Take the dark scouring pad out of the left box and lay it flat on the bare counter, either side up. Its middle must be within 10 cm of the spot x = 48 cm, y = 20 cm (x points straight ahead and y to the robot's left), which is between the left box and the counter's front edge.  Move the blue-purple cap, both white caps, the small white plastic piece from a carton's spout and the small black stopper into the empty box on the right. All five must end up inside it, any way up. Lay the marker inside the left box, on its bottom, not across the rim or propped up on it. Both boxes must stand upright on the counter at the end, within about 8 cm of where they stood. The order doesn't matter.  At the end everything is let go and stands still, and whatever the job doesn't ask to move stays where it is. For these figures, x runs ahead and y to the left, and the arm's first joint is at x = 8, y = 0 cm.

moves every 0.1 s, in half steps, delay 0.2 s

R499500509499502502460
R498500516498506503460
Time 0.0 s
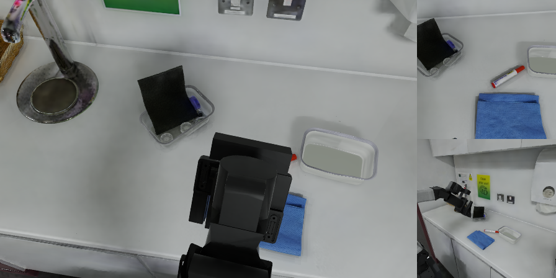C559 R509630300516566574597502478074

R498502538495514507473
R495512553490518510495
R487526570488526514508
R486532578488532514500
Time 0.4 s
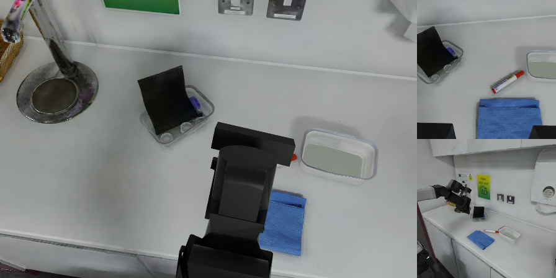C559 R509627304517565574597504475029

R480538587488536514500
R479542588488540514500
R475548587490542510500
R472552588493542510500
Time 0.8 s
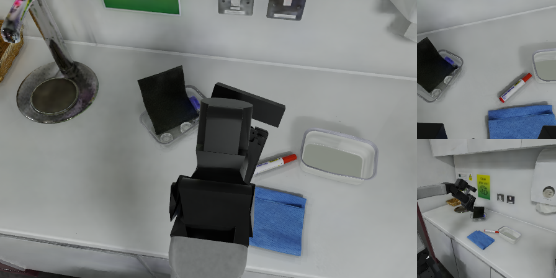C559 R505630318521569569592508463031

R469558586495542507500
R467566584495542507500
R462574581497542505500
R458580580498542503500
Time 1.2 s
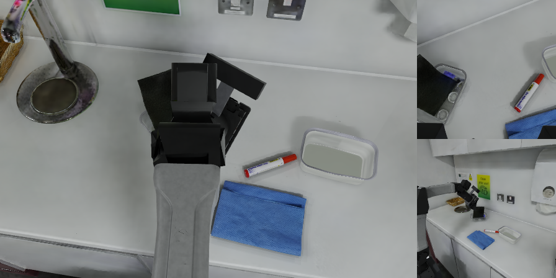C559 R499635334530571563584512447031

R451590576502540501500
R446598572504540498500
R452606564504536498500
R457610560504534498500
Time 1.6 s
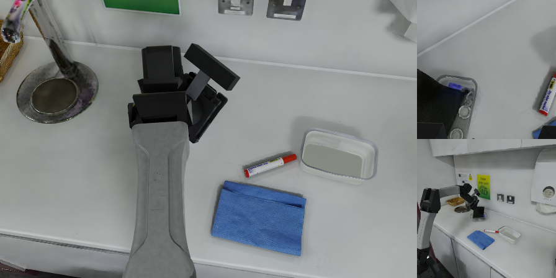C559 R491646348539571558573514433031

R475610546500526497500
R487606535498520496500
R495594521495514497500
R498580513495508497500
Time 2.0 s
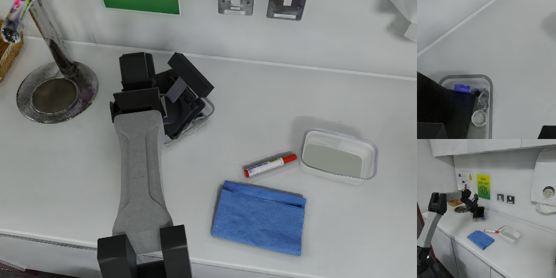C559 R483661358547570554564515425031

R497562508495504497500
R496550502494502498500
R496544499492502497500
R496540499494502498500
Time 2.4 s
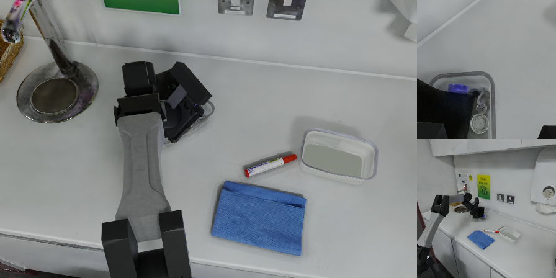C559 R483669360549570552561515422031

R496538495492502497500
R497536493492500497500
R496536495492500497500
R496538492492500497500
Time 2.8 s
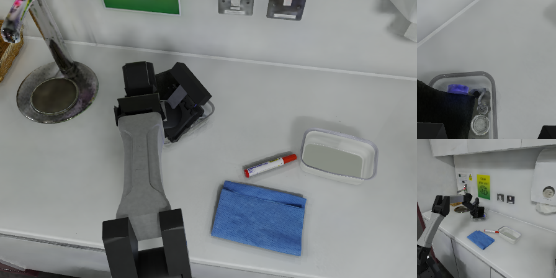C559 R483669361550570552560515422031

R495534494492500497500
R496522495
R498512496
hold
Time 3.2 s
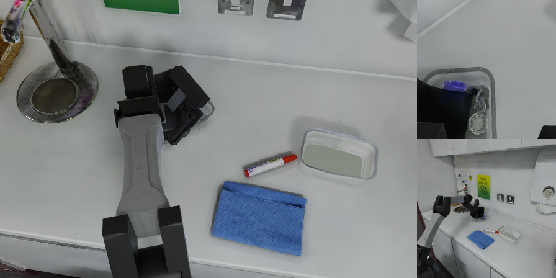C559 R482673361550570550561512422031

R503496500
R503496500
R500496500
R500496500
R500496500
R502496501
R500496500
R502496501
R500496500
R500496500
R500496500
R502496501
R500496500
R502496501
R500496500
R500496500502500501469
R500496500502500501469
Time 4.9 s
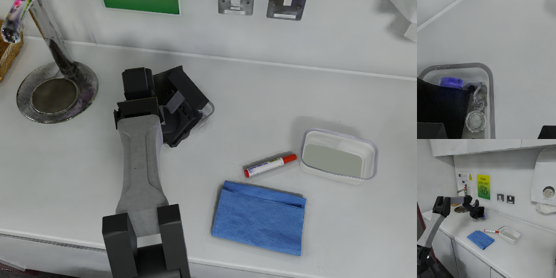C559 R482674360551571549561511421031

R500496500502500501484
hold
hold
hold
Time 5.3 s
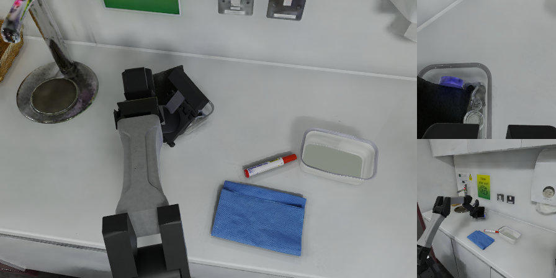C559 R482674360551571549561511421002

R502498497500498500498
R503498492500496500498
R504498483498492499498
R506498477497486500498
R504498473496482499498
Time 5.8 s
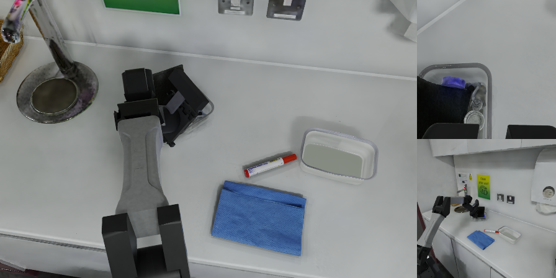C559 R482674360550570551561513422002

R505500472494482498498
R510502473494482498499
R512504472493482500499
R515504472491480499499
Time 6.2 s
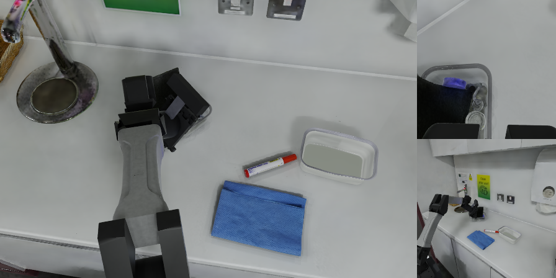C559 R482674358547569555565515426002

R515504472491480499499
R512504472492480497499
R511506471494480498499
R511506471494480498499
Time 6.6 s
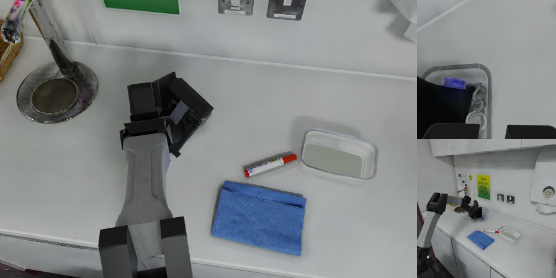C559 R483673355543570558571514431002

R514506470494480498499
R514506473494482498499
R511506474492482497499
R511506478494484498499
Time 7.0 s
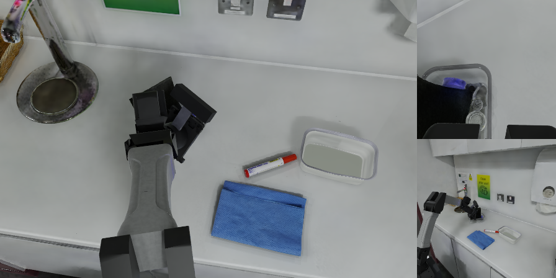C559 R484673351538569561576515436002

R507506483494486498499
R508506486494490498499
R505506489494494498499
R505506489496494499529
